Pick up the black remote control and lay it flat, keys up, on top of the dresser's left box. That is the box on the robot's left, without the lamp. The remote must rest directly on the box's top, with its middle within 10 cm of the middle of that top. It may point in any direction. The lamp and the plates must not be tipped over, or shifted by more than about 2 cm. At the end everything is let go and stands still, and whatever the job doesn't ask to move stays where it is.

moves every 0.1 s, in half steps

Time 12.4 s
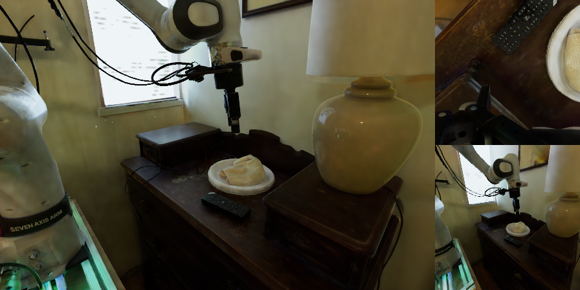C520 R511545393511599496497504600088e402439347

R487582505507542505500
R491570504507538503500
R489578504507540505500
R489582504507542505500
R491572504507538505500
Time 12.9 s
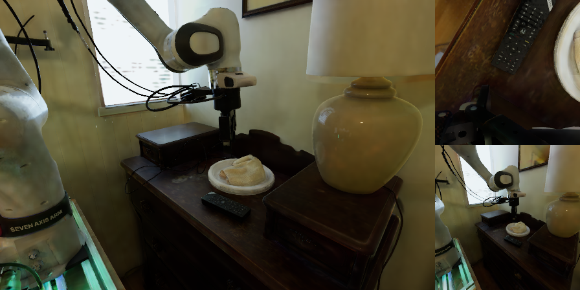C520 R508559393507600497520502598088e408439350

R491578504507540505500
R491584506507542505500
R493572505505538503500
R495570505505536505500
R497564505505534503500
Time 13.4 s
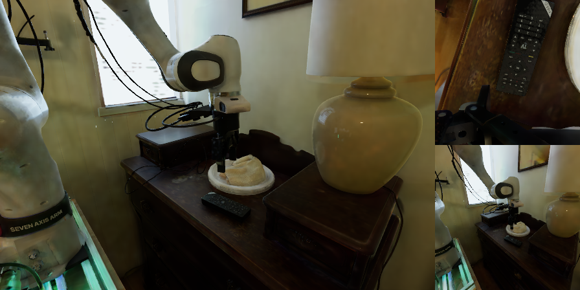C520 R507573394503600497541501591088e416440354

R497556505505530503500
R497550505505526503500
R497542505505524503500
R499534506504520501500
R501528504504518501500
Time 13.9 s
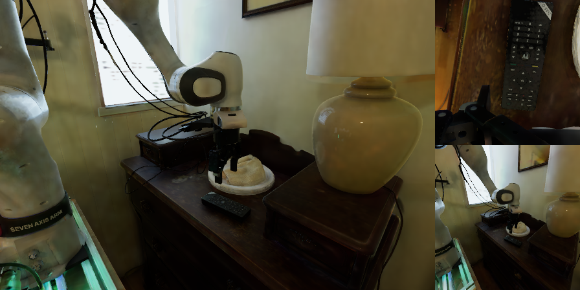C520 R506581394501600498552501585088e422442357

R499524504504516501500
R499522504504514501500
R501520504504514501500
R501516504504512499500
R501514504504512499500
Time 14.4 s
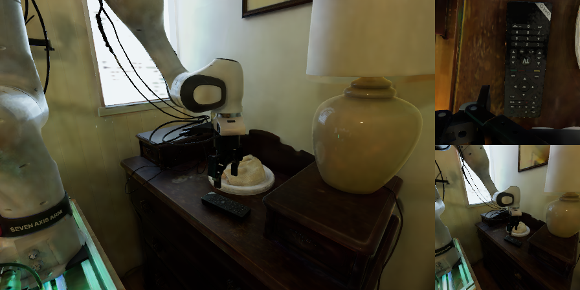C520 R506585394500600499557501582088e424443359

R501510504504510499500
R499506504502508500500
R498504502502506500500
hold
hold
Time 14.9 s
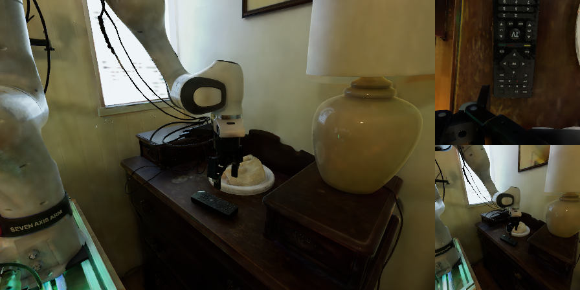C520 R506586394500600499559501581088e425443359

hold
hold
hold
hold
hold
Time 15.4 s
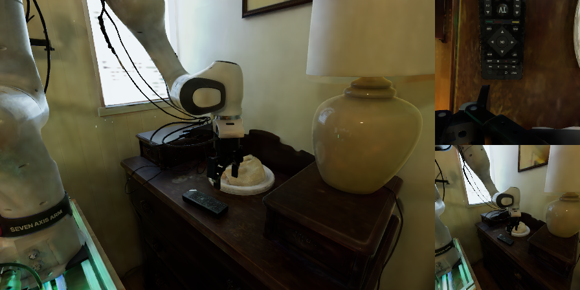C520 R506586394500600500561500580088e425443359

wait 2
R482508503
R465518507502502500500
R451524507
R443526509502504500500
R456534506
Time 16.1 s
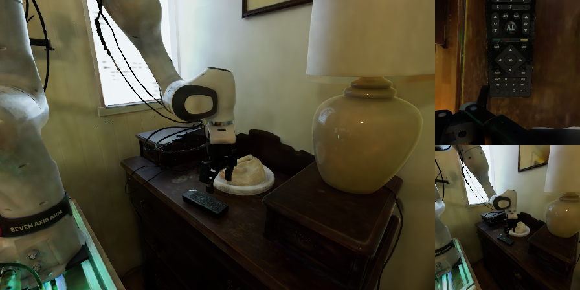C520 R501590395500600501562499579088e425443360

R473542505
R487552505
R495562505
R499566506
R501568506
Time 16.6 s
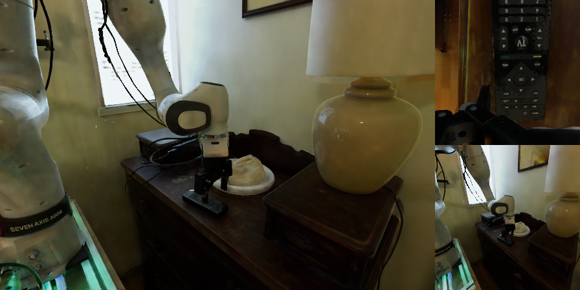C520 R497600395501600502563498578088e430446363

R502556508
R505546507
R508530509
R510520510
R512510510500496500460
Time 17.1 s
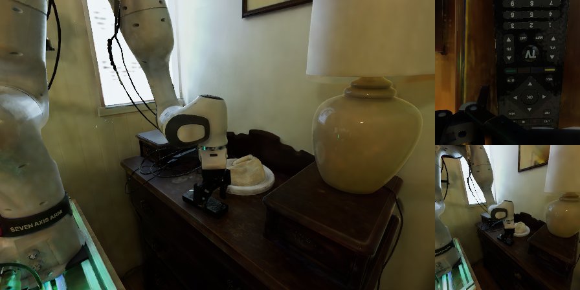C520 R496607394500600502564499577087e436449366

R512504510500496500460
R510502510500496500460
R510502508500496500460
R510502508500496500460
R510502508500496500460
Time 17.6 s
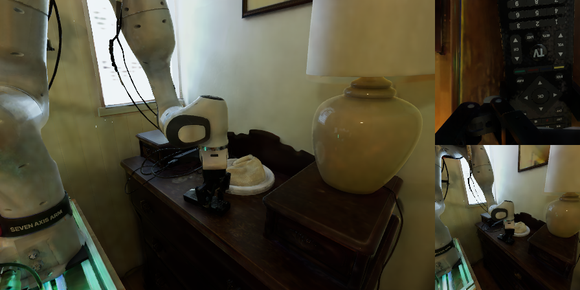C520 R497607395501600502563498577057e436449366

R505502505500496500460
R503502504500498500460
hold
hold
hold
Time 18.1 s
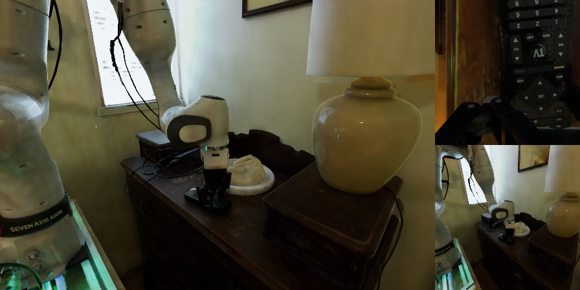C520 R497607396501600502563498578057e437449367

hold
R500482498
R500464498
R500434498
R499402496
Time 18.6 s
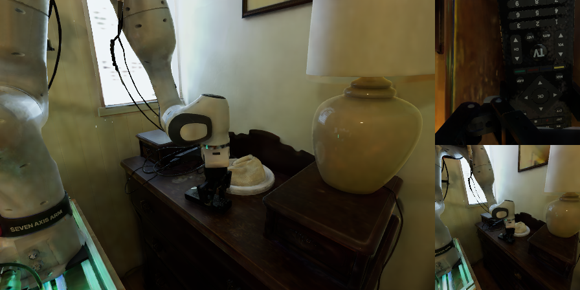C520 R498605396500600502562498578057e436449366

R497408494
R494424491
R490450488
R485470487
R483480485
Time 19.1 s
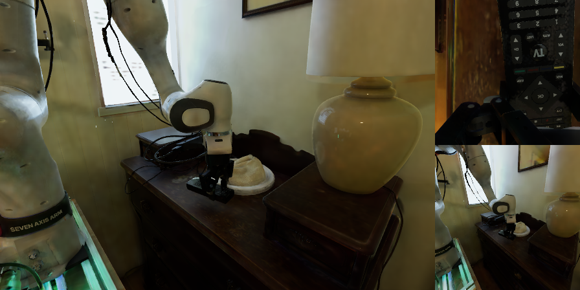C520 R499597397501600503562498578057e430445363

R483482485
R487480486
R490482490
R495486495
R498492498
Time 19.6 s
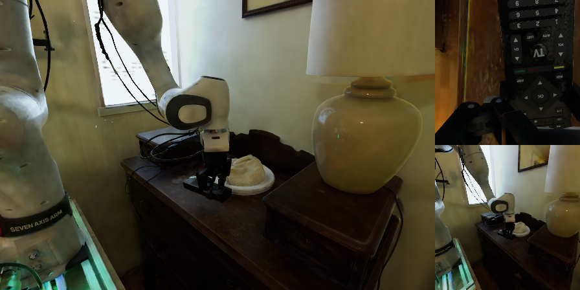C520 R497595396500600502562498578057e427444361

hold
R502504502
R502506502
R504506501
R504506501
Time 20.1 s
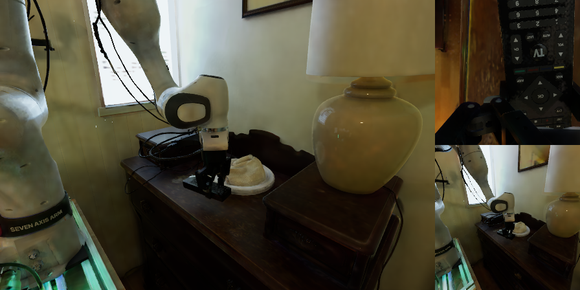C520 R497594395501600502563498578057e426444361

R504506501
R504506501
R504506501
R504506501
R504504501
R505502503
R507500503
R507500503
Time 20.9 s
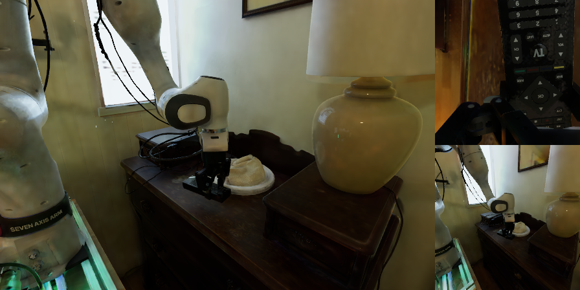C520 R497595395500600502563498578057e426444361

R507500503
R504500501
hold
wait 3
R498474500
R498448502
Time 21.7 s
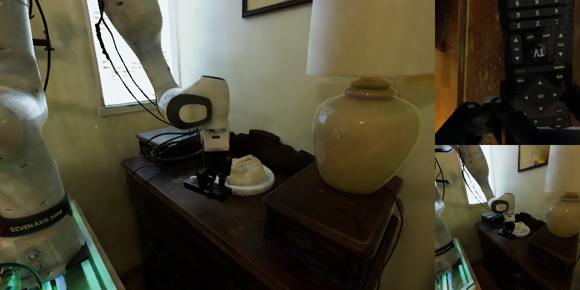C520 R498594396501600502563498578057e425444361

R494404511
R487364519
R473342542
R463336560
R453368574
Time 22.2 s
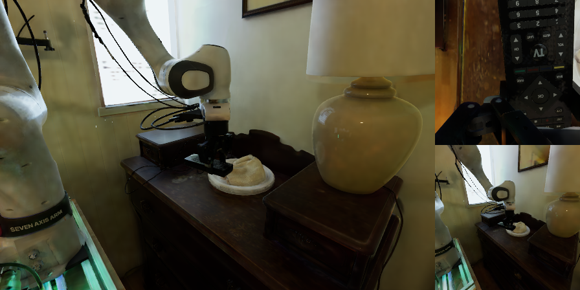C520 R498574403501600502563498578057e414440355

R450402579
R452432577
R462460554
R464472558
R466478566
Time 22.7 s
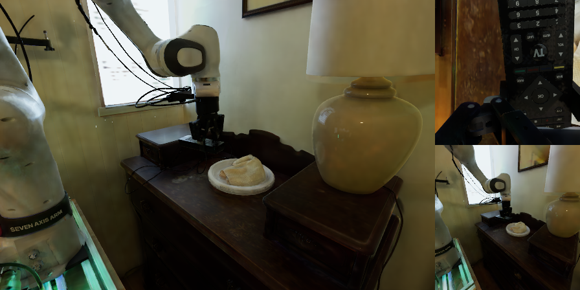C520 R492563416502600502562497578057e407439353

R460478579
R468484567
R467490572
R468496575
R464500588499500506490
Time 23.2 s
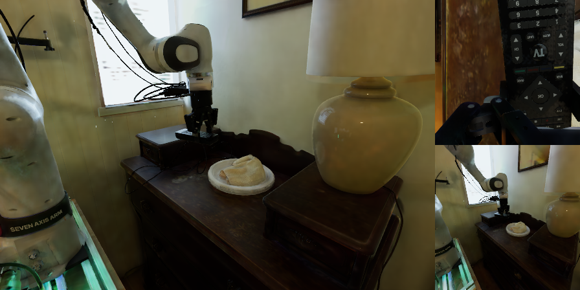C520 R486561429503600502562496578057e407439356

R469500573497500507490
R470500577497500507490
R470500579
R466500588
R471500571
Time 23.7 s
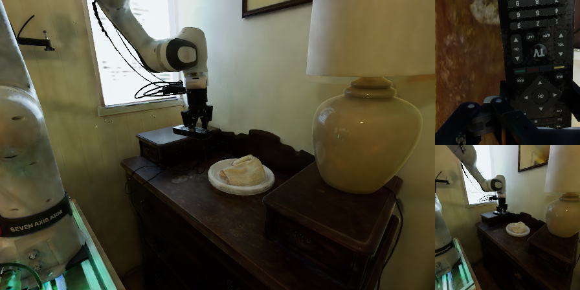C520 R481561443502600502562497578057e411440361

R472500575
R472500577
R470498587
R473498570
R472500575
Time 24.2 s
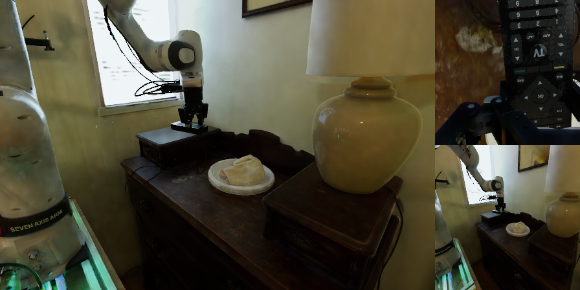C520 R476561457501600503562497578057e415442367

R472500577
R468500588
R473500570
R472500575
R472500579
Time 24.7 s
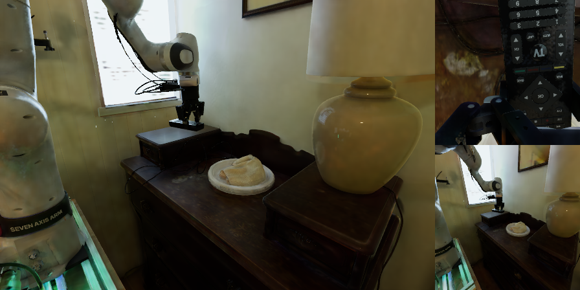C520 R471561470501600503562497578057e418445374

R470498589
R473498572
R472500577
R472500579
R468500590
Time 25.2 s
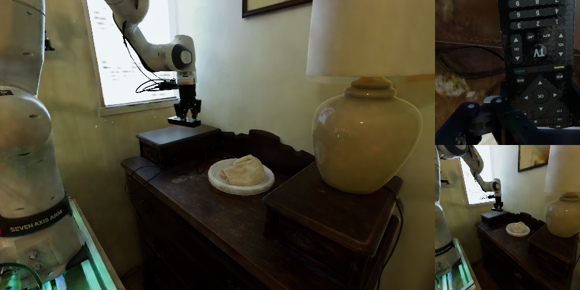C520 R467561484501600503562497578057e422449381

R474498574
R472504577
R471508581
R468512590
R472510575
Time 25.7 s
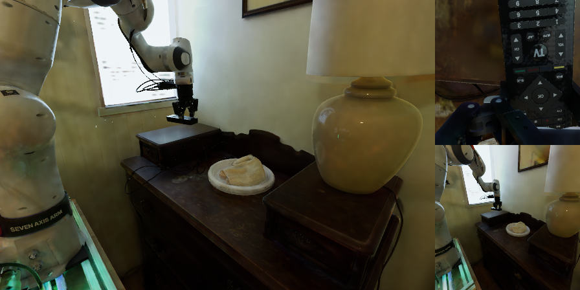C520 R462562498501600502562497578057e424454390

R474528566
R480540557
R483546550
R487534537
R489532529
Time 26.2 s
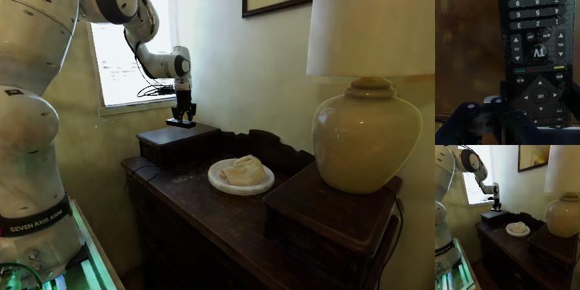C520 R459569506501600501562499578057e427460397

R494528522
R495526517
R495524515
R497516515
R496514513
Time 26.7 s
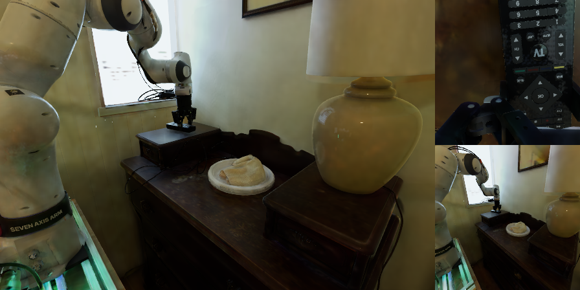C520 R458574507500600500563500578057e428463400

R496512511
R496514511
R496512509
R498512509
R498512509
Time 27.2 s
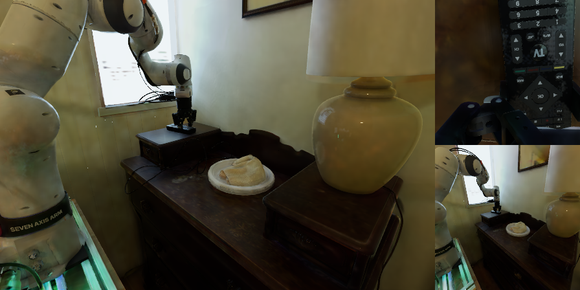C520 R458577508500600501563500578057e428464401

R497508507
R497508507
R497508507
R497508507
R497508507
R497508507
R497506505
R497506505
R496506503
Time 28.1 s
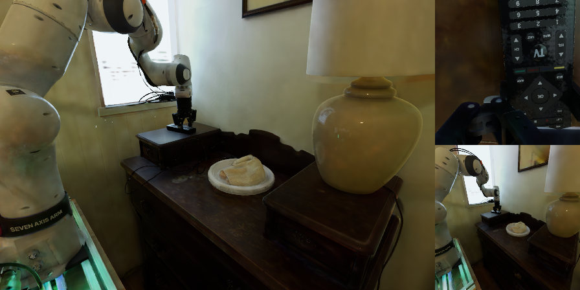C520 R458577509500600501562499578057e428465401

R496506503
R496506501500500500526
R496508501500500500526
R496508501500500500526
R498502498500500500519
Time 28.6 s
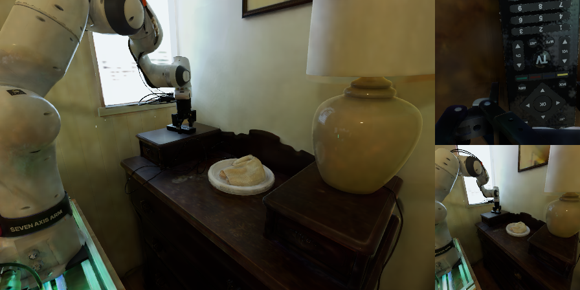C520 R457579509500600501562499578076e428465402

R504492497500500500510
R506486497
R504486497
R501488494
R498490492
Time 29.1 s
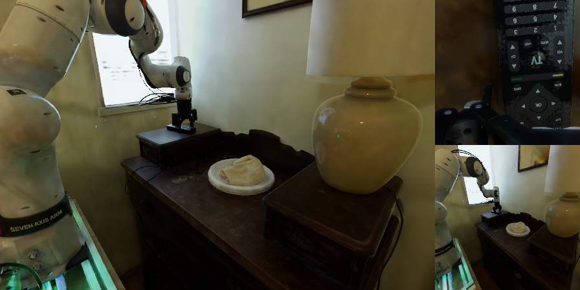C520 R458579510500600502562498578083e428466402

R498492490
R498494490
R498496490
R498498490
R498472492
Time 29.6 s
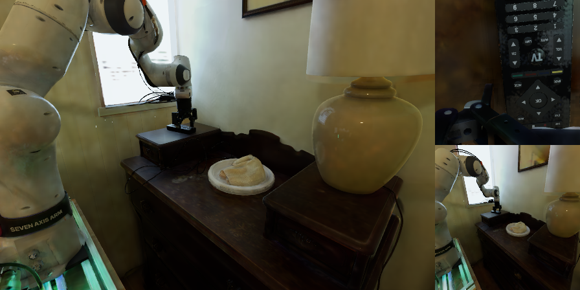C520 R458577510501600501562499578083e428465401

R499446494
R497408496
R498382498
R494388503
R491408506
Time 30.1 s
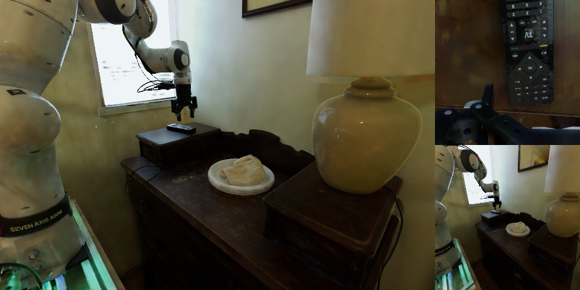C520 R459561508503600500563498578083e425460397

R487450509503498506500
R488482510502498508500
R488502510502498508500
R488508512502498508500
R489508514502498508500
